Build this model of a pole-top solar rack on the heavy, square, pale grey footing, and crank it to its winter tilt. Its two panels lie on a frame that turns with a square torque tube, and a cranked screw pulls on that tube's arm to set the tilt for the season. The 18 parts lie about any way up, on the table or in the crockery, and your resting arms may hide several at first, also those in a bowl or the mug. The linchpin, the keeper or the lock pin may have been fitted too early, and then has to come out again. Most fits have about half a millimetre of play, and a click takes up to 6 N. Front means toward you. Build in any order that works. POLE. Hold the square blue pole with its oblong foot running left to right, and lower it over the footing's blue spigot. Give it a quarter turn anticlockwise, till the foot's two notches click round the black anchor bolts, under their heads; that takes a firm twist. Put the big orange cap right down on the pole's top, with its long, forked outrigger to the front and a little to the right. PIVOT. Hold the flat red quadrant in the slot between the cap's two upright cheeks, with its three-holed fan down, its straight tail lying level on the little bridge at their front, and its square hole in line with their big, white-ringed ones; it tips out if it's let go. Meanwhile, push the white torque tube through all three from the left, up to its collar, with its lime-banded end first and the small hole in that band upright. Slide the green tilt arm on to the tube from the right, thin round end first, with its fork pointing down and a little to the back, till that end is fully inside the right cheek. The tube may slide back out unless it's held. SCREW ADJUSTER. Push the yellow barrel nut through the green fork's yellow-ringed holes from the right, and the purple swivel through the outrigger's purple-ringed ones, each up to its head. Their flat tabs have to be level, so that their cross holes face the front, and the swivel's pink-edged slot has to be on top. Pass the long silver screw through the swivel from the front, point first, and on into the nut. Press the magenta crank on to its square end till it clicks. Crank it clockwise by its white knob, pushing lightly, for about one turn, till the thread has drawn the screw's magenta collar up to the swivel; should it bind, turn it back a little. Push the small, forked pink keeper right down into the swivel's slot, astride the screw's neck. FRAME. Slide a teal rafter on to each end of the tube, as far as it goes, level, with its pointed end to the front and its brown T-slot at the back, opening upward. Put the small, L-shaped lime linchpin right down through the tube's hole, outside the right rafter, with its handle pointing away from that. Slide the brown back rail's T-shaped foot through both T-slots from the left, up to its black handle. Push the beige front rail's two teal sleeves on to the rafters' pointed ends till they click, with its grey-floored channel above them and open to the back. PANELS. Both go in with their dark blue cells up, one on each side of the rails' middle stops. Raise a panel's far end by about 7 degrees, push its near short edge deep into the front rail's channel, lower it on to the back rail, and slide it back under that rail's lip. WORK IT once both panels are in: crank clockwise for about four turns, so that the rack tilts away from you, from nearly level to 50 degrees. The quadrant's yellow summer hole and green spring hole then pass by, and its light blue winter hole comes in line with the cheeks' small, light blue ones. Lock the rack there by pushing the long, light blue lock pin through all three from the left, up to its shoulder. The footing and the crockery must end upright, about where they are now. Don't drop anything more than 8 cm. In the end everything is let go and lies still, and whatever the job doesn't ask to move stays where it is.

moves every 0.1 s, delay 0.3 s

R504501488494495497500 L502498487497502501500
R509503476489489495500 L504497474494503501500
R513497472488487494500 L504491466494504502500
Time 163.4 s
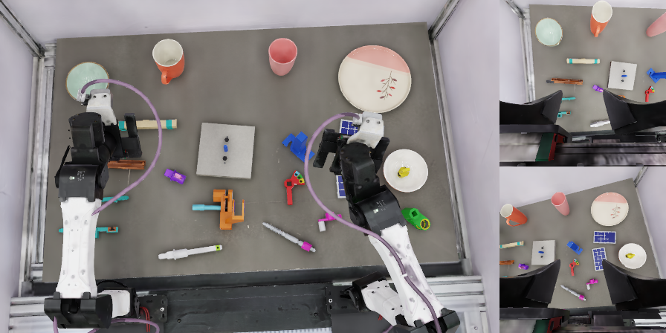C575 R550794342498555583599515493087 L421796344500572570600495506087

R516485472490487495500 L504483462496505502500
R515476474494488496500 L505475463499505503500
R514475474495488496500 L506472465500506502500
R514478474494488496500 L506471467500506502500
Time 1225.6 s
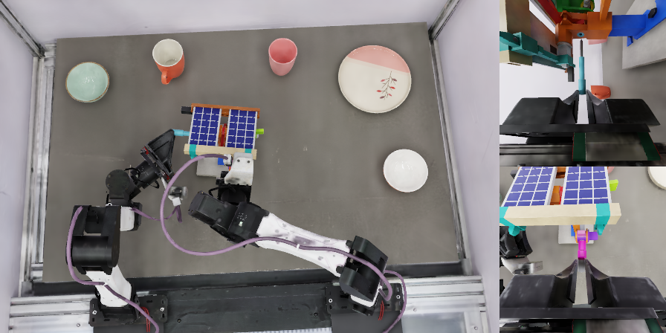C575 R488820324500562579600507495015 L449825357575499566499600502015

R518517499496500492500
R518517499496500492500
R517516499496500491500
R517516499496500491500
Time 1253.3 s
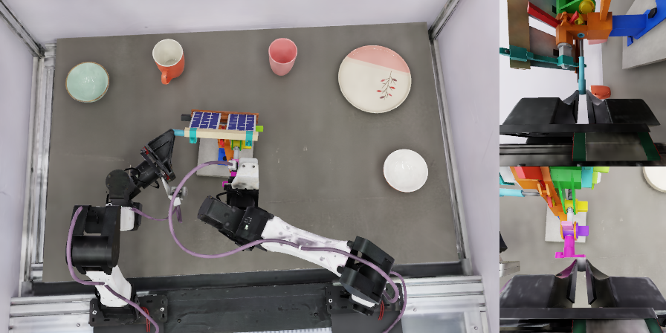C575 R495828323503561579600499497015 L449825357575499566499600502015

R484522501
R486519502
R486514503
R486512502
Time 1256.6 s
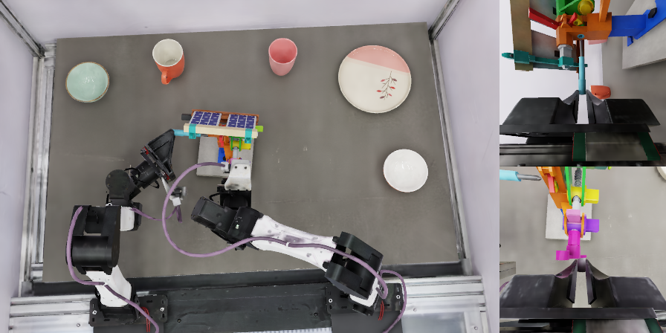C575 R491834323503563577600499497015 L449825357575499566499600502015

R489504502
R487503502
R486501503
R487499504
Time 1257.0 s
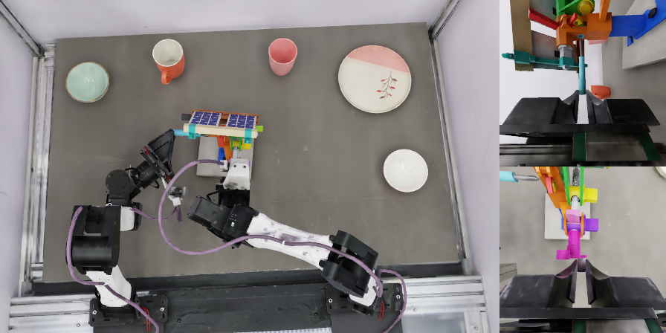C575 R490835323506565576600496495015 L449825357575499566499600502015

R488497504
R489495503
R490494503
R491492503
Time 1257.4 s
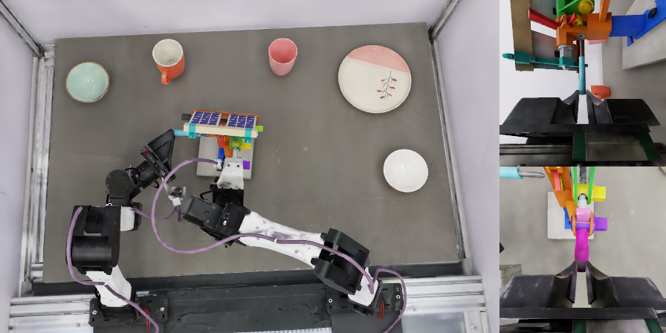C575 R486835323506565575600497494015 L449825357575499566499600502015

R494492503
R500498500500500496500
R503504500499499494500
R504507500499499494500
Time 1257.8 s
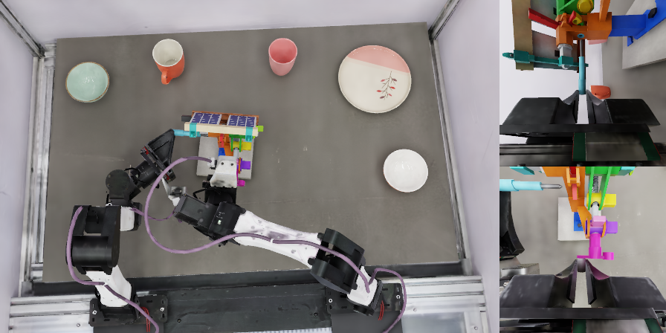C575 R481831324503564577600503494015 L449825357575499566499600502015

R504508500499500494500
R504508499499499494500
R505508499499499494500
R505508500500500495500
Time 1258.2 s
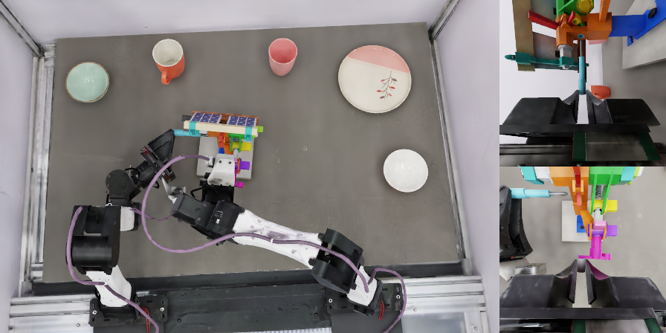C575 R480829324502564577600503494015 L449825357575499566499600502015

R505508500500500495500
R505508500500500495500
R505508500500500496500
R504506499499499497500
R504504499
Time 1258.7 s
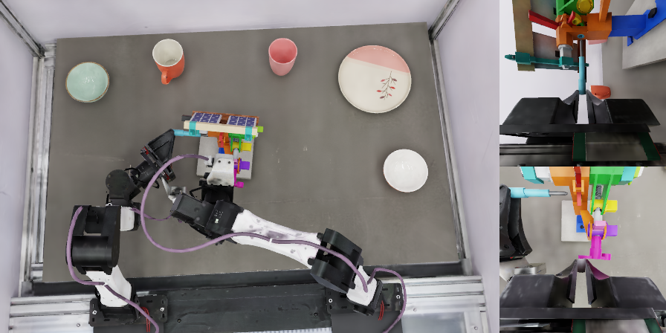C575 R480829324503564577600502494015 L449825357575499566499600502015

R504504499
R504504499
R504504499
R504504499
R504504499
R503503500
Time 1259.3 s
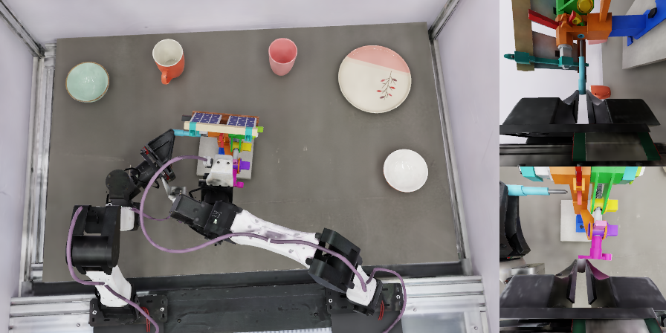C575 R480830324504564577600501495015 L449825357575499566499600502015

R502501500
hold
hold
hold
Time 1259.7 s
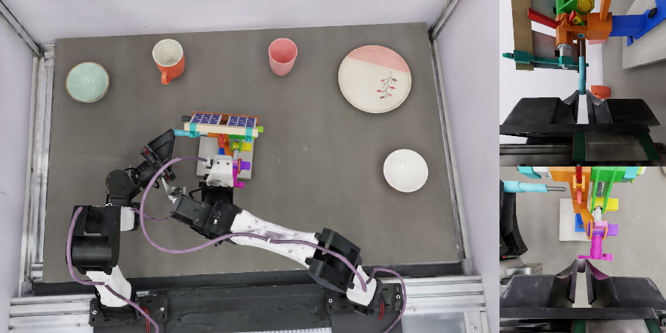C575 R480831324504564577600499495015 L449825357575499566499600502015

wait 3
R501500501501501500500
R501502501503501501500
R503504502
R506505503
R503499503
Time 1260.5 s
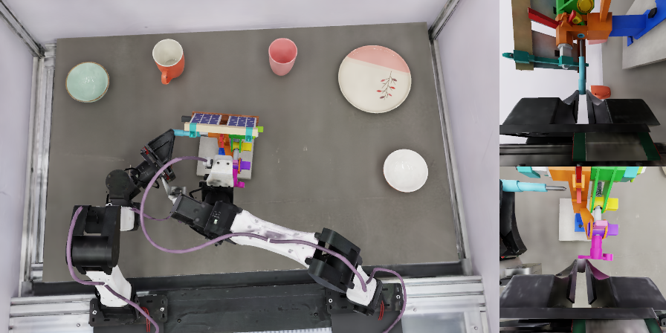C575 R480831324504564577600499495015 L449825357575499566499600502015

R502495503502500502500
R501493503503500503500
R501493503503500503500
R504493502502501503500
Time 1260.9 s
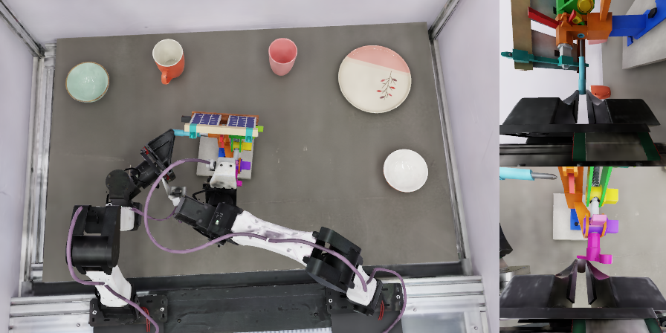C575 R483836324506564576600497495015 L449825357575499566499600502015

R505494502
R506494502502501501500
R505494502
R502492502
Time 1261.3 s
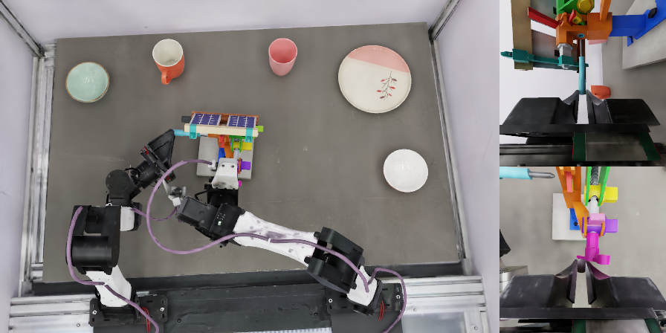C575 R484837324506564577600497495015 L449825357575499566499600502015

R501492502
R501492502
R500492502
R501492502
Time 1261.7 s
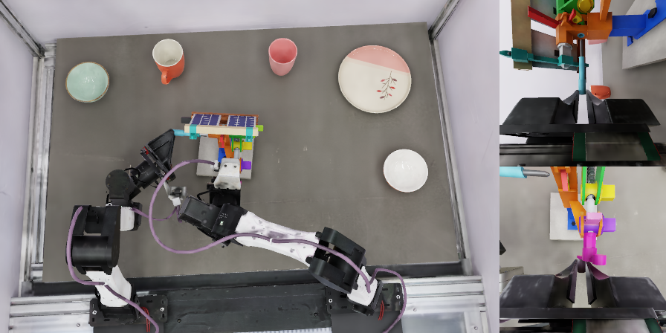C575 R485837324506564577600497494015 L449825357575499566499600502015

R500492502
R500492502
R500494501
R500495501
R500495501
R500496501
R500496501
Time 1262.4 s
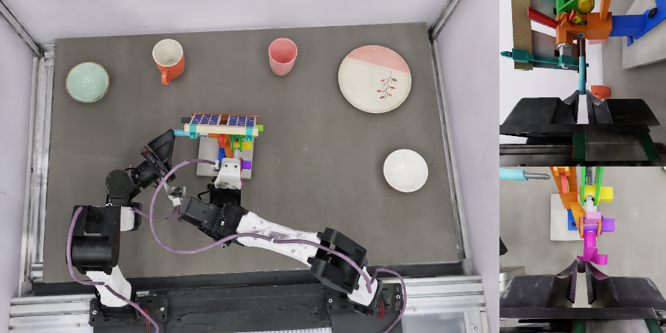C575 R485836324506564577600498494015 L449825357575499566499600502015

R500496501
R500496501
R500497501
R500497501
R500497501
R500498501
R500498501
R500498501
R500498501
R500498501
R500498501
R500498501
R500498501
R500498501
R500499501
R500499501 L500501501499499500490
L501502502497498500490
L504501501497499500490
L507501500
L507498500
